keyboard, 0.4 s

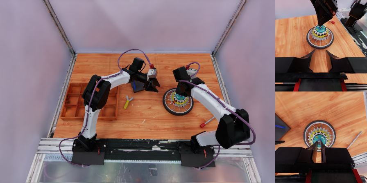R 254 809 476, 25 80 54, 92 -2 -39, 11. L 111 818 514, 92 27 -28, -29 -3 -96, 39. Camera 936, -2 86 51, 100 2 0

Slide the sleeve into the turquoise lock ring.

R> x11
